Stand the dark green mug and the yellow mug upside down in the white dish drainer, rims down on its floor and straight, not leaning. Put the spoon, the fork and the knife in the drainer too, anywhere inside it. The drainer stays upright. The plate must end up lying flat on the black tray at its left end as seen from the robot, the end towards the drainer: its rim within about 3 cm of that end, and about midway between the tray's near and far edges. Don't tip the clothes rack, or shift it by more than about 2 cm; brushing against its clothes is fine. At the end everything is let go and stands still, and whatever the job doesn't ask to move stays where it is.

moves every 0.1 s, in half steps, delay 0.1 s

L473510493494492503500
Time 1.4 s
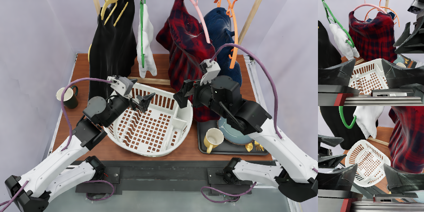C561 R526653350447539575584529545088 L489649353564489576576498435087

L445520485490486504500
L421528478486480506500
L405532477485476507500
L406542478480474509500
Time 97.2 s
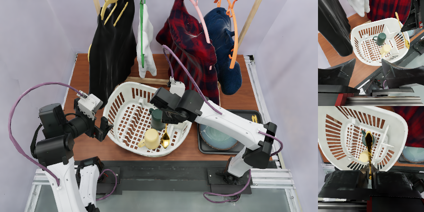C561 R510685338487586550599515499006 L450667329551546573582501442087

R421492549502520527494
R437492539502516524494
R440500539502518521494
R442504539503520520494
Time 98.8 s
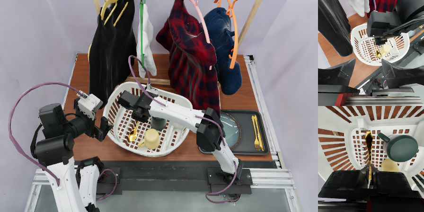C561 R480716352496589545594519471006 L450667329551546573582501442087

R496538510483500492494
R503530508483500492494
R504526510484500490494
R507516507489500492494
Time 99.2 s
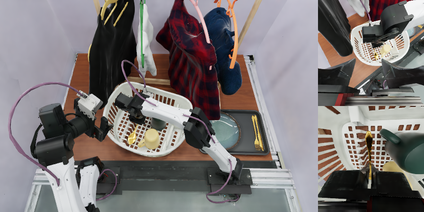C561 R478727353502593537595510469006 L450667329551546573582501442087

R507510507493500493494
R506502506496498493494
R504496510
R506494508499500496494
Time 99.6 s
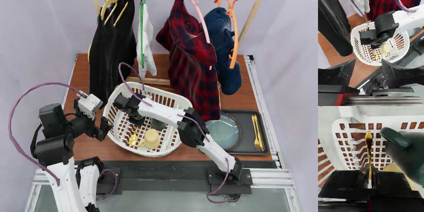C561 R478734353507594532595504469006 L450667329551546573582501442087

R507496507499500496494
R506496508500500494494
R506502508499500493494
R507506510499500493494
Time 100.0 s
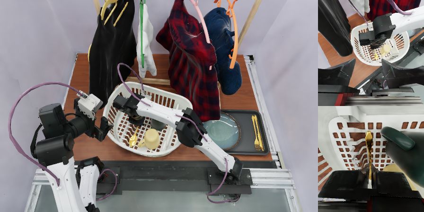C561 R478735352509595531595501469006 L450667329551546573582501442087

R509502508
R509496508
R507490510
R507488510
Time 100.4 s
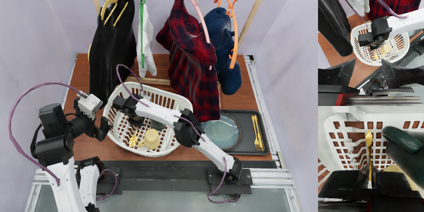C561 R478737352511595530595499469007 L450667329551546573582501442087

R506488508
R504488510
R504488510
R504490510
R504490507
R501492504
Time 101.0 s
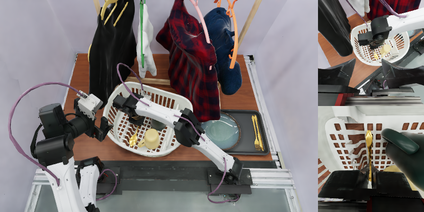C561 R478737353511595530595499468007 L450667329551546573582501442087

R500492500
R500492500
R500494500
R499494499
R499494499
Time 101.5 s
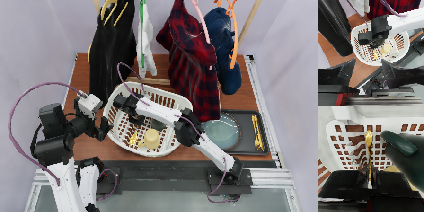C561 R479737354512595530595499468007 L450667329551546573582501442087

R499494499
R499494499
R500494500
R500494500
R500496500
R500496500
R500496500
R500496500501500501514
R500496500501500501512
R500496500501500501511
R500496500
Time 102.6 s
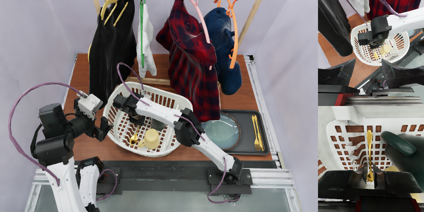C561 R479736354512595531595498469018 L450667329551546573582501442087

hold
hold
R503466500504500510500
R501432499509500520500
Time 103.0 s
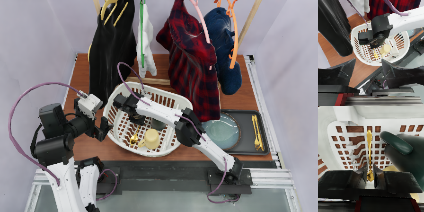C561 R479736354511594531595499469018 L450667329551546573582501442087

R501392499520502528500
R489362503531502536500
R503358500540502534500
R520372491543502525500
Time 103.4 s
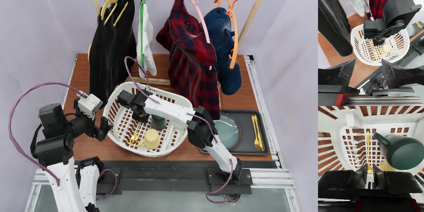C561 R482719353501592539594512469018 L450667329551546573582501442087

R538412478531500514500
R545442477520496505500
R552464478511496500500
R537486488506496497500
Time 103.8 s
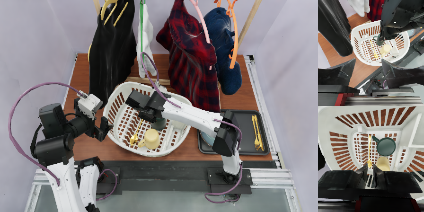C561 R490702349493585553593524473018 L450667329551546573582501442087

R541488484504494496500
R548486480503492494500
R565484471503490491500
R549482478503492494500
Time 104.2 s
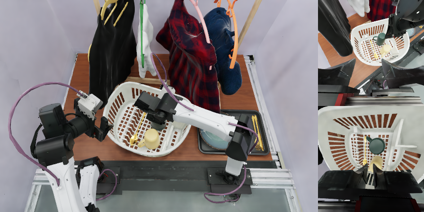C561 R498699346493584554594524475018 L450667329551546573582501442087

R555482478503490491500
R559492477503490489500
R575500470500490483500
R559500477500492486500
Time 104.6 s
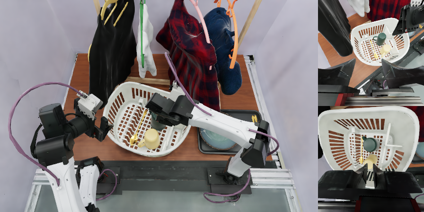C561 R509692341491582556595524481018 L450667329551546573582501442087

R559496477501492487500
R565500477500492486500
R577506469500492483500
R561506478500494486500
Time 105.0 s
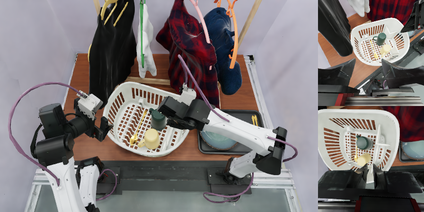C561 R519689336491582557596522485018 L450667329551546573582501442087

R562504480500494486500
R566508481498494484500
R579512477498492482500
R565510482497494483500
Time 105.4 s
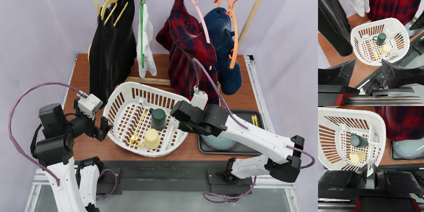C561 R530687332490581558597520488018 L450667329551546573582501442087

R566508484497496486500
R569512487496498484500
R582520482494498480500
R565516485494498483500
